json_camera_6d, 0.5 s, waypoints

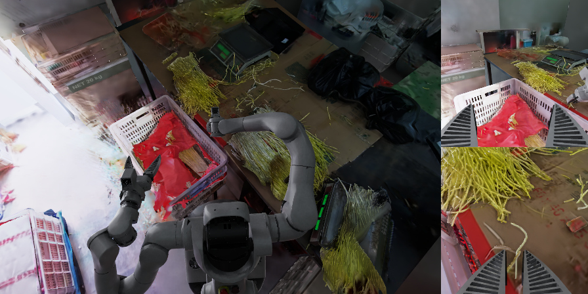R -32 -131 1362, -6 -12 99, 100 -8 5, 25. L -325 47 984, -4 -66 75, 100 -5 1, 119. Camera 1179, -1 -46 -89
{"right": {"position": [-0.032, -0.131, 1.362], "rotation": [-0.071, -0.990, -0.122, 0.996, -0.077, 0.048], "gripper": 0.025}, "left": {"position": [-0.325, 0.047, 0.984], "rotation": [-0.030, -0.751, -0.660, 0.999, -0.047, 0.008], "gripper": 0.119}}

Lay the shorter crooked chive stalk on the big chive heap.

{"right": {"position": [-0.029, -0.128, 1.371], "rotation": [-0.081, -0.989, -0.123, 0.995, -0.087, 0.042], "gripper": 0.027}, "left": {"position": [-0.325, 0.047, 0.984], "rotation": [-0.030, -0.751, -0.660, 0.999, -0.047, 0.008], "gripper": 0.119}}
